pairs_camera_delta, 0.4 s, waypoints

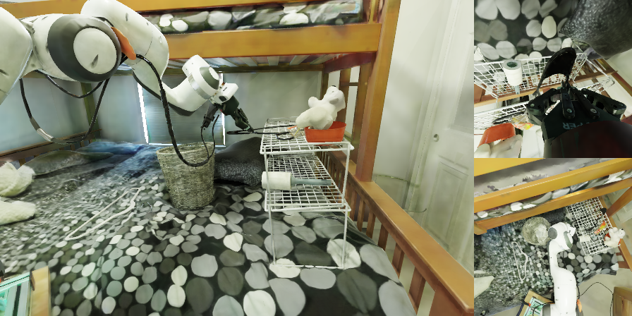R 54 -116 953, 63 64 44, 1 -57 82, 7. Camera 528, -1 -95 -30

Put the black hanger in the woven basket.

position x=-44 y=-73 z=-26 rotation rx=+2.1 ry=-5.8 rz=-6.3 grip=-7
